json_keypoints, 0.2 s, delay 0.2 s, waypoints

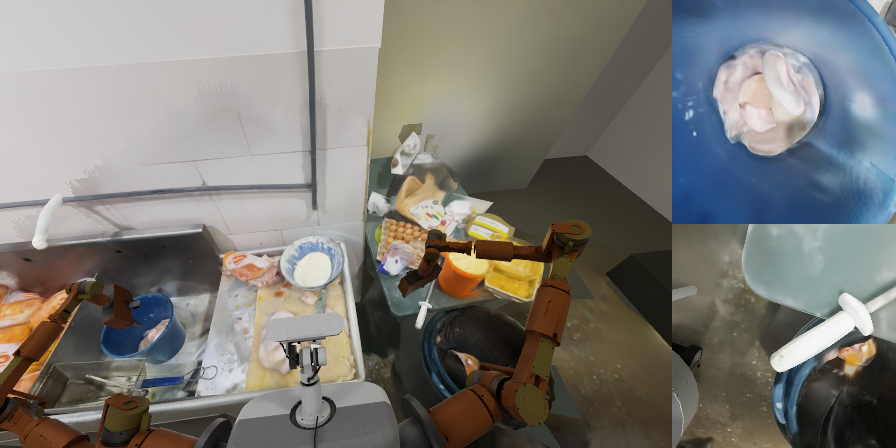R 433 -392 144, 7 1 -100, 38 -92 2, 84. L 484 747 91, 8 -14 -99, -92 -40 -2, 84. Camera -60 -57 1151, 66 -4 -75, -10 -99 -3
{"right": {"points": [424.1, -393.1, 263.7, 412.6, -343.8, 143.1, 452.6, -439.8, 144.9]}, "left": {"points": [474.4, 763.9, 209.3, 436.4, 726.6, 89.9, 531.8, 768.0, 91.9]}}

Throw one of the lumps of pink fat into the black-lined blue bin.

{"right": {"points": [452.1, -302.3, 259.1, 439.8, -265.2, 134.3, 490.8, -355.0, 145.9]}, "left": {"points": [475.4, 764.0, 209.4, 436.3, 726.7, 90.3, 531.8, 767.9, 91.5]}}
